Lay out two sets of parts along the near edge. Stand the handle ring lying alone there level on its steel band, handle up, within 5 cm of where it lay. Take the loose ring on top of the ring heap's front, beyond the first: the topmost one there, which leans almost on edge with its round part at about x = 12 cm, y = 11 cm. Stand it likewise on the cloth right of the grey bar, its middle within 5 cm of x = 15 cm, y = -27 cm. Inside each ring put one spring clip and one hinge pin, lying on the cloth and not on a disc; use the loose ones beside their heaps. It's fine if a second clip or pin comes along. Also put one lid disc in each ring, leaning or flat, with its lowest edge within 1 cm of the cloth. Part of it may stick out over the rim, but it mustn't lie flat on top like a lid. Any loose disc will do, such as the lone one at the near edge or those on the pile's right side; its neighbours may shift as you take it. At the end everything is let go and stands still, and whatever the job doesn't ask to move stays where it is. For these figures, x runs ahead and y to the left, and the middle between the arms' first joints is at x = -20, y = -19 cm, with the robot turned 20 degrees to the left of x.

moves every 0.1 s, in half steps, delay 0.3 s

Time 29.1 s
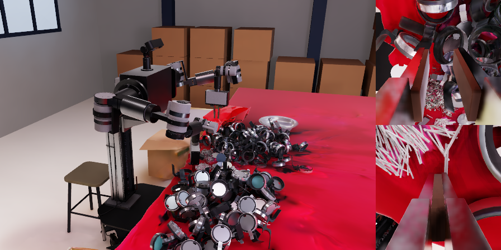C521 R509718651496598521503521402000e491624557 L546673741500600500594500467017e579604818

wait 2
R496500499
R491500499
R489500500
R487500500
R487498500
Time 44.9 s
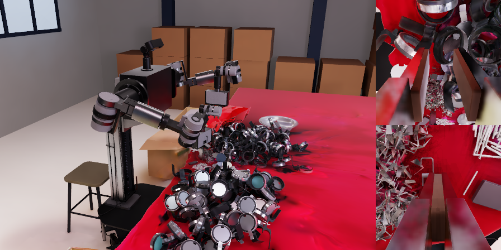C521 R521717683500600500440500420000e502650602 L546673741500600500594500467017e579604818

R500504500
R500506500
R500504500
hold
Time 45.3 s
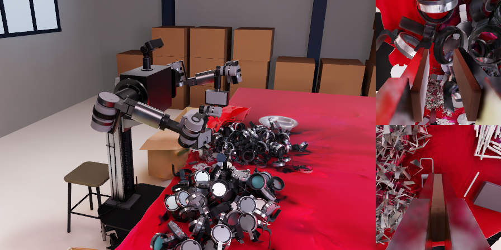C521 R521718683500600500440500420000e501651602 L546673741500600500594500467017e579604818

hold
hold
hold
R500502500
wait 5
R496502495
R493500492
R490500491
R490502489
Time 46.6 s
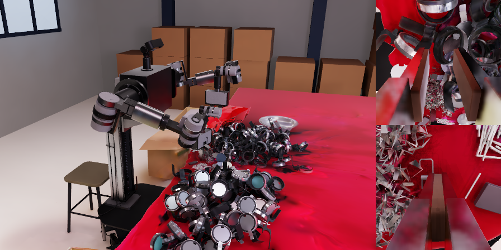C521 R521718683500600501441500420000e501651602 L546673741500600500594500467017e579604818

R490502489
R489502487
R493492492498500501506
R497482499498500501506
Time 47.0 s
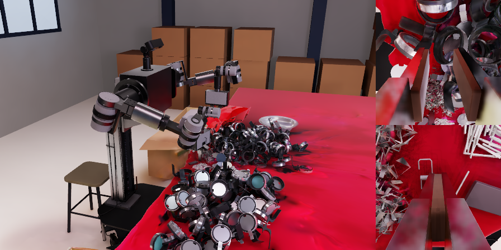C521 R519718682500600501441501420000e501651600 L546673741500600500594500467017e579604818

R500478506500500500507
R503478508502502499506
R503476509502502499507
R503476509500500500506
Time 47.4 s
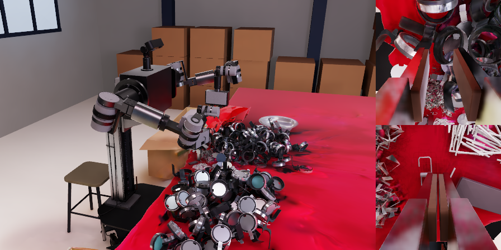C521 R518716680499600500441499419002e501650599 L546673741500600500594500467017e579604818

R503478508500500500506
R503478508499500498505
R502488506
hold
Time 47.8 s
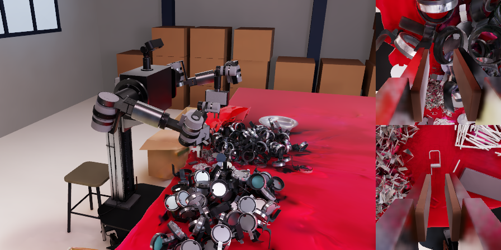C521 R518711682500600500440500420012e502648600 L546673741500600500594500467017e579604818

hold
hold
R494508502
R491518505501498502500
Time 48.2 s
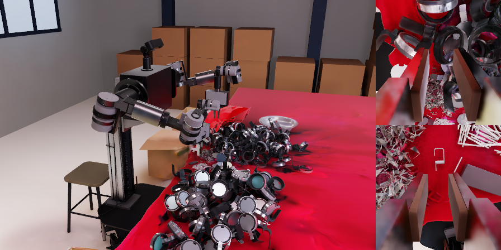C521 R519709683500600500441500420015e503647602 L546673741500600500594500467017e579604818

R491522505501496502500
R491522503
R492524503500498500500
R496526501
R500520500
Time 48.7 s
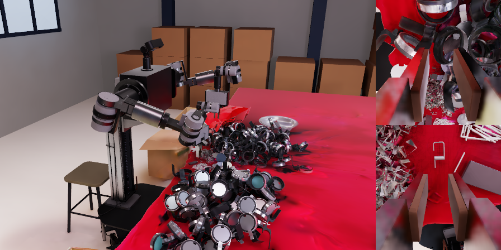C521 R517713684500600500442500419015e502649602 L546673741500600500594500467017e579604818

R500514500
R501510497
R505506496
R507502495
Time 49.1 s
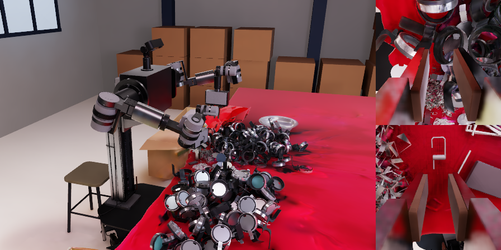C521 R517717684500600500442500418015e501651602 L546673741500600500594500467017e579604818

R508500493
R510500492
R512500492
R509502495
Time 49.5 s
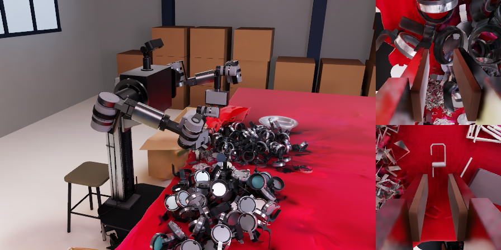C521 R518719683500600500442500418015e501652601 L546673741500600500594500467017e579604818

R507504495
R503502497500498500495
R500500500500498500495
R500500500500500500495
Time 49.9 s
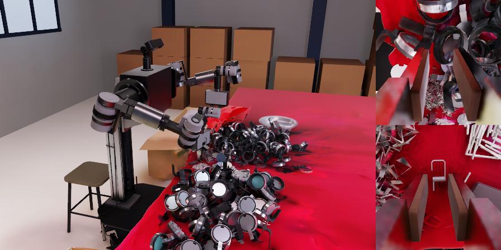C521 R520719682500600500442500418015e501651600 L546673741500600500594500467017e579604818

R500500500500500500495
R500500500500500500495
R500500500500500500495
R500500500500500500495
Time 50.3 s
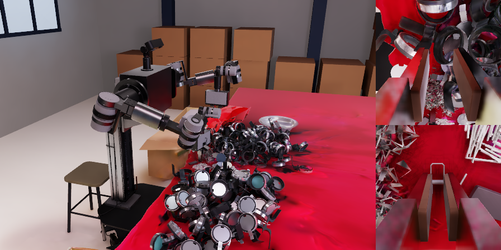C521 R520719682500600500443500418008e501651600 L546673741500600500594500467017e579604818

R500488500500500500508
R500478500
R500474500
R500474500
R503474501
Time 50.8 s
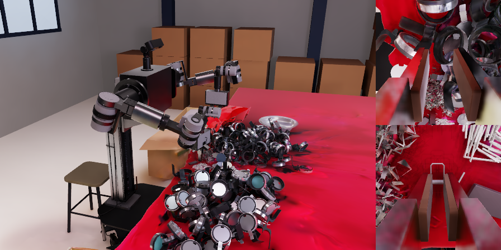C521 R520717681500600500443500418008e501650600 L546673741500600500594500467017e579604818

R501472502
R500474500
R500476500
R500486500
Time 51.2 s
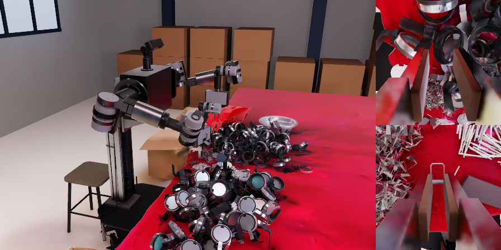C521 R520712681500600500443500418008e502647600 L546673741500600500594500467017e579604818

hold
hold
hold
R500502483499498496500e501486480
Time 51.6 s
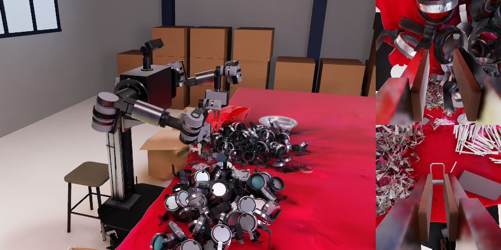C521 R520708681500600500443500418008e503645599 L546673741500600500594500467017e579604818

R495504434499488492500e499452426
R475506375497480491500e487412367
R442506332496478495500e465380336
R412500325497482503500e442374338
R402496350499490509500e434390369
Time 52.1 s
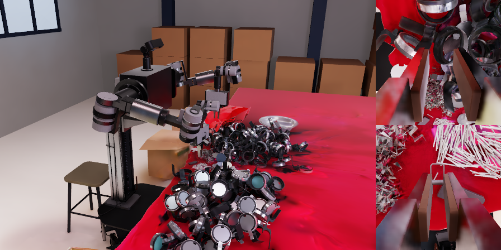C521 R518709672504600500448502414008e501637589 L546673741500600500594500467017e579604818

R429494407500496506500e450430420
R474496463e480474473
R497500492
hold
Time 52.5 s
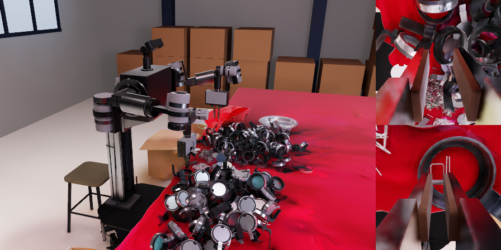C521 R500709640501600501459501409008e492615560 L546673741500600500594500467017e579604818

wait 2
R500510500
R500520500
R500524500
R500526500
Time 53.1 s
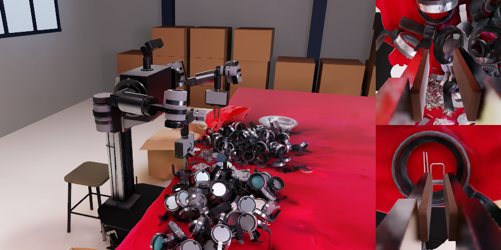C521 R498709637501600500459500409008e489612556 L546673741500600500594500467017e579604818

R498526501
R498526501
R500520500
R500514500e505496507
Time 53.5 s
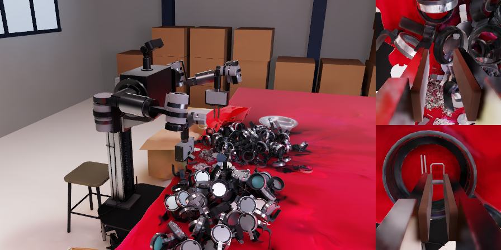C521 R498714637501600500459501409008e490615557 L546673741500600500594500467017e579604818

R500506500500500500514e504492505
R499500498498500501508
hold
hold
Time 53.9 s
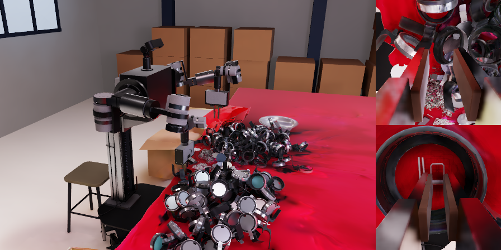C521 R498718637500600500459501409012e491617558 L546673741500600500594500467017e579604818

hold
hold
hold
R500490500
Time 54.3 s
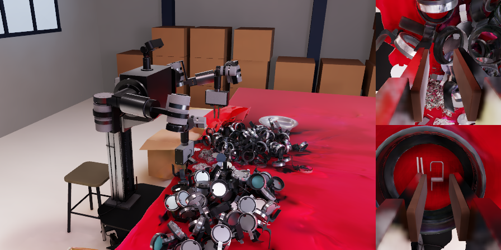C521 R498718637500600500459500409016e491616558 L546673741500600500594500467017e579604818

R500478500
R502474499
R502474499
R500474500
R500474500
R500474500500500500505
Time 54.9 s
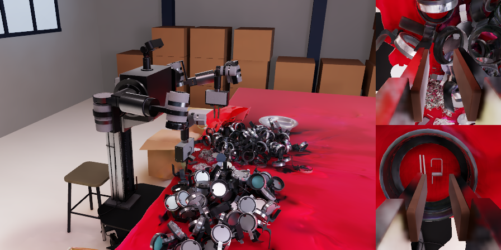C521 R498713637500600500458500409016e490614558 L546673741500600500594500467017e579604818

R500474500500500500505e496468501
R503486501e498476501
R502498499
hold
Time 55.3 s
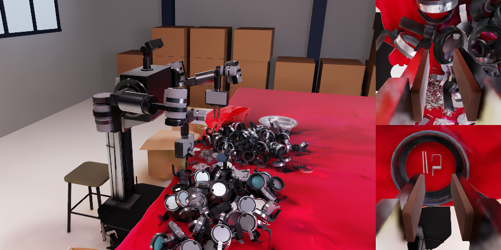C521 R498708637500600500458500409020e490610557 L546673741500600500594500467017e579604818

hold
R502500506502496499500e500500500
R512504521504486494500e506500511
R523506541507470489500e515500524
R530506559507458485500e521500535
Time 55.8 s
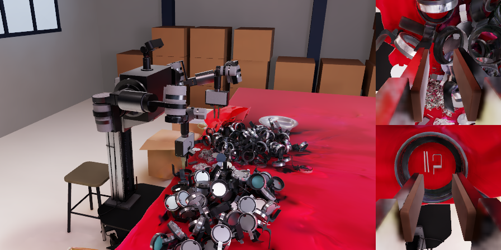C521 R498707638500600500459500409021e490607558 L546673741500600500594500467017e579604818

R536506576508448480500e527500546
R535506592509438478500e528498554
R531504604508432474500e528498560
R525500612508428469500e527498565
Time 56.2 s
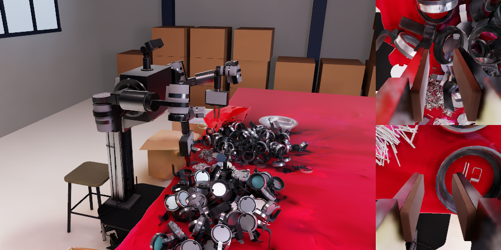C521 R504708648509599507485508402021e493607564 L546673741500600500594500467017e579604818

R519496619508426469500e525498563
R510492617506426468500e523500566
R499490615506430468500e518500564
R489488606504436471500e515500560
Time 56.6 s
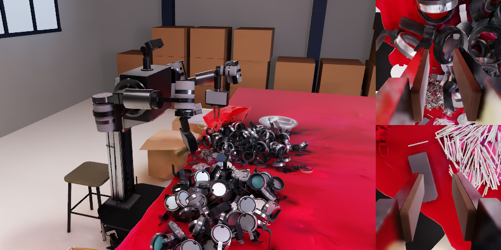C521 R511708672523595523540512409021e499607577 L546673741500600500594500467017e579604818

R486488592503444473500e512498553
R484490576505454477500e509498543
R486492556502466482500e505500532
R490496531500480489500e503500520
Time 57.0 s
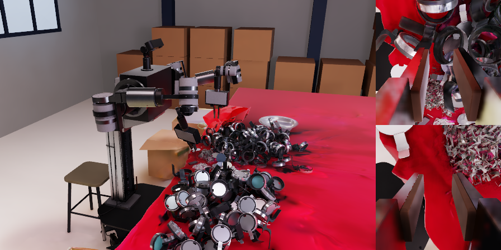C521 R510705697528587541582500443021e503607590 L546673741500600500594500467017e579604818

R496498512501492497500e500500506
hold
hold
hold
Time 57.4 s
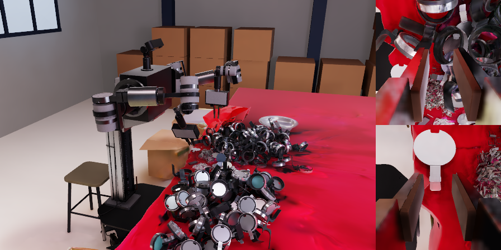C521 R508704707528583548592492462021e504607596 L546673741500600500594500467017e579604818

hold
R501510502
R501520504
R502524506
R503524508498502501500
R502524506e505546502
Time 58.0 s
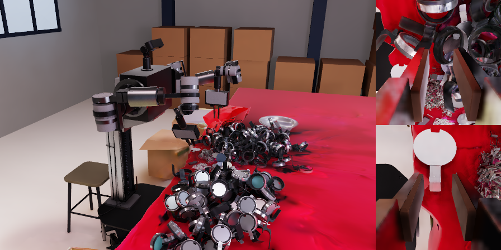C521 R508705708527583548592492462021e505608596 L546673741500600500594500467017e579604818

R500524506e502552495
R501524508
R503524509
R504522511
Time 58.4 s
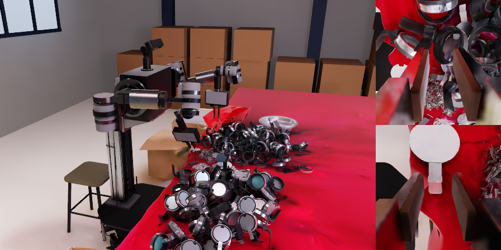C521 R509711709528584547592491462021e505614598 L546673741500600500594500467017e579604818

R506520511e501544502
R505516509e499546496
R501512508
R499506503498500501494
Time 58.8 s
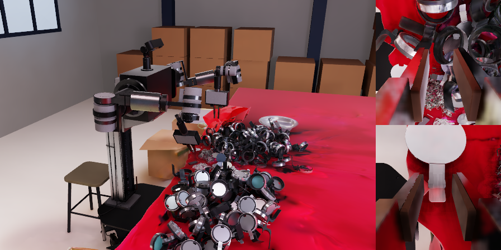C521 R510715711528584547592491462021e506620599 L546673741500600500594500467017e579604818

R500500500498500501494
R500498500500500500490e498510494
R500500500500500500491e498512494
R503502501500500500492
